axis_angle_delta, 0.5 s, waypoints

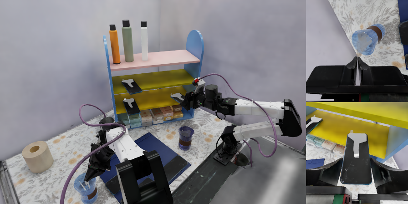R 289 -293 198, 97 -15 -17, -15 -99 3, 74. L 266 337 155, 42 48 -77, -42 -65 -64, 1. Camera -201 457 750, 60 -59 -54, -70 -71 0

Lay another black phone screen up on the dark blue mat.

right position: -2.7 6.7 -0.5; rotation: 0.06 -0.04 1.00 13.2; gripper: 5.0
left position: -0.1 -0.2 0.3; rotation: -0.79 -0.58 0.21 2.0; gripper: 2.6
